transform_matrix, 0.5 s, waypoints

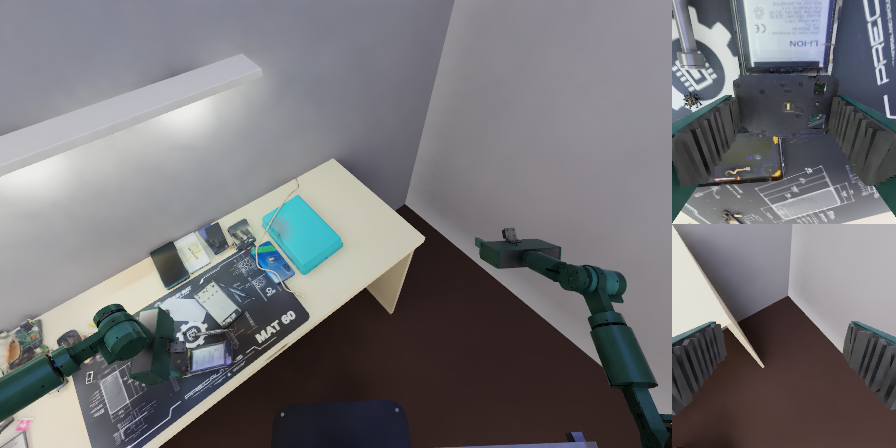R 551 -453 160, 74 1 -67, 3 -100 1, 80. L 293 426 45, -1 0 -100, -98 -18 0, 62. Base. Camera 60 1 922, 60 -1 -80, -3 -100 -1
right matrix: 0.674 0.026 0.738 0.551 0.022 -1.000 0.015 -0.453 0.738 0.006 -0.675 0.160; gripper: 0.080
left matrix: 0.181 -0.984 -0.005 0.293 -0.984 -0.181 0.003 0.426 -0.004 0.005 -1.000 0.045; gripper: 0.062
base: 0.000 0.000 0.000

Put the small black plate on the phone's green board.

right matrix: 0.674 0.027 0.738 0.551 0.023 -1.000 0.016 -0.453 0.739 0.006 -0.674 0.160
left matrix: 0.181 -0.983 -0.004 0.293 -0.983 -0.181 0.003 0.426 -0.003 0.003 -1.000 0.039; gripper: 0.058
